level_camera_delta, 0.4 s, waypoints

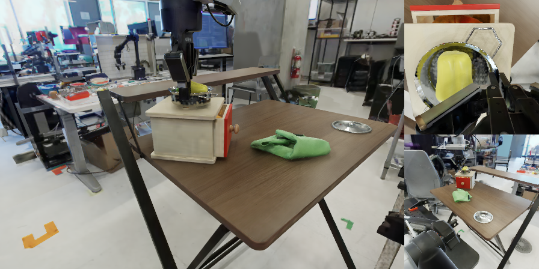R -38 100 454, -2 100 1, -21 0 -98, 8. Camera 248, -1 39 92, 100 4 0

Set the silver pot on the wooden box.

R497505502499500498492
